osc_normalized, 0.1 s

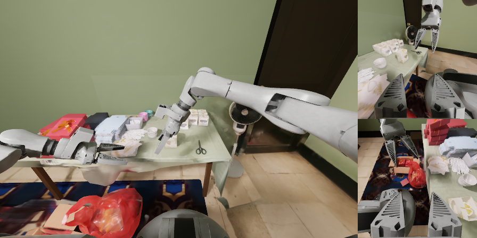R 369 127 192, 0 50 -87, 100 0 0, 95. L 320 294 172, 40 -76 -52, -88 -47 0, 102. Base. Camera -126 24 599, 89 0 -46, 0 -100 0

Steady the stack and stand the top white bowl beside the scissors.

[0.000, 0.000, 0.000, 0.000, 0.000, 0.000, -0.59, 0.000, 0.000, 0.000, 0.000, 0.000, 0.000, -0.70, 0.031, 0.003, 0.000]
